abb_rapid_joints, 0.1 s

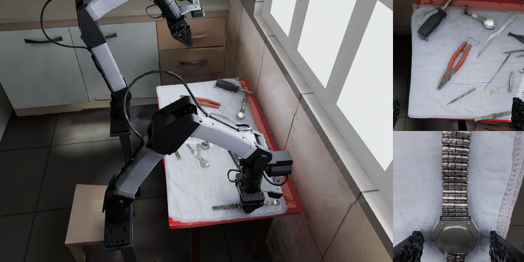R joints -2 122 88 -56 0 -1, 394 -244 15, -1 -1 -100, -2 -100 1, 56. L joints 13 77 98 -83 7 10, 280 277 313, 48 0 -88, 2 -100 1, 94. Camera 149 -784 884, 11 71 -70, 99 -15 1
T_ROB_R: MoveAbsJ [-2.2,122.3,87.8,-55.7,0.2,-1.4], vmax, fine, tool0;
T_ROB_R: g_MoveTo 56.4;
T_ROB_L: MoveAbsJ [13.1,77.4,98.4,-83.0,6.9,10.0], vmax, fine, tool0;
T_ROB_L: g_MoveTo 94.0;

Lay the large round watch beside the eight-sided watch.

T_ROB_R: MoveAbsJ [1.5,118.6,89.8,-58.3,0.3,-2.0], vmax, fine, tool0;
T_ROB_R: g_MoveTo 57.3;
